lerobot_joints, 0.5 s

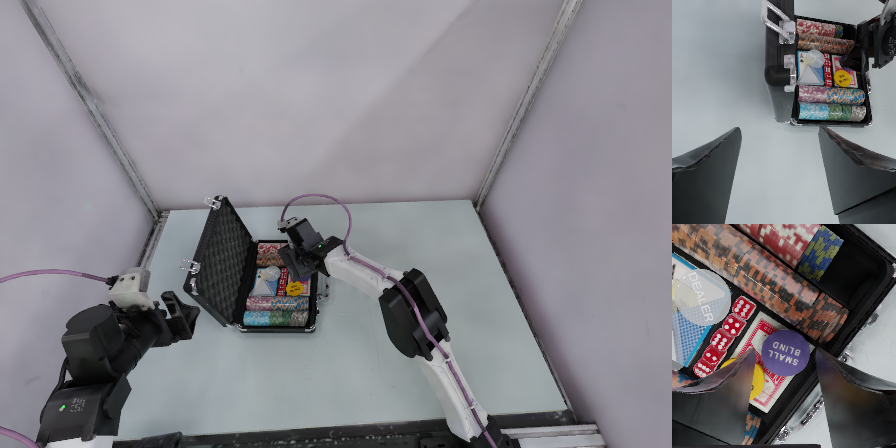R joints 39 137 114 -29 5 5, 463 55 56, 53 34 -78, 53 -85 0, 56. L joints 6 37 44 -33 12 -7, 247 291 241, 90 -13 -41, -5 -98 21, 70. Camera -79 -14 869, 66 -3 -75, -5 -100 0
{"right_j1.pos": 39.0, "right_j2.pos": 136.6, "right_j3.pos": 114.0, "right_j4.pos": -28.9, "right_j5.pos": 4.5, "right_j6.pos": 5.2, "right_grip.pos": 66, "left_j1.pos": 6.0, "left_j2.pos": 36.7, "left_j3.pos": 44.4, "left_j4.pos": -33.1, "left_j5.pos": 12.3, "left_j6.pos": -6.6, "left_grip.pos": 82}

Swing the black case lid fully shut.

{"right_j1.pos": 28.4, "right_j2.pos": 123.2, "right_j3.pos": 102.1, "right_j4.pos": -21.6, "right_j5.pos": -11.3, "right_j6.pos": -9.3, "right_grip.pos": 0, "left_j1.pos": 3.6, "left_j2.pos": 42.6, "left_j3.pos": 42.0, "left_j4.pos": -24.3, "left_j5.pos": 10.3, "left_j6.pos": -7.6, "left_grip.pos": 83}
